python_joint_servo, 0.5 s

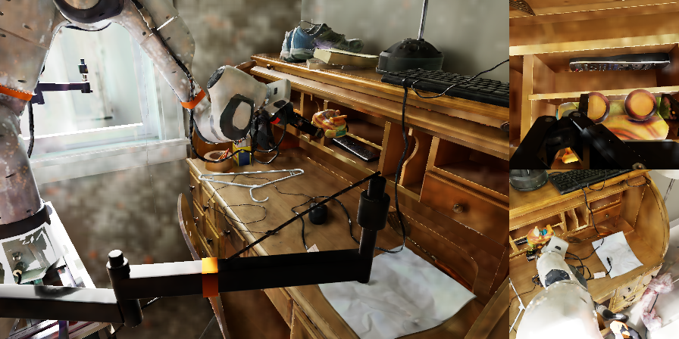R joints -2 29 -19 -119 -16 208 24, 747 -209 441, 82 -24 -51, 30 95 4, 71. Camera 11 -854 751, 57 71 -41, 78 -62 0
arm.servo_j([-0.037, 0.511, -0.330, -2.069, -0.287, 3.633, 0.412])
arm.gripper.move(0.071)

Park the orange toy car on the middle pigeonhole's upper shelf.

arm.servo_j([-0.101, 0.551, -0.270, -1.995, -0.298, 3.582, 0.405])
arm.gripper.move(0.031)
